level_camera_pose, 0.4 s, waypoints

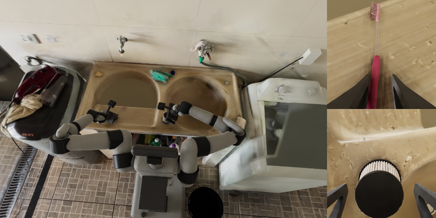R 35 1127 544, -38 92 8, 24 1 97, 85. L -334 1196 571, 31 88 36, 88 -13 -46, 29. Camera 1182, 0 88 47, 100 0 0
R509782386462592508524501597085 L417799393531588536588487454029

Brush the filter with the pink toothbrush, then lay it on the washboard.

R510777386462592509524501597086 L416795393531588536588487454030
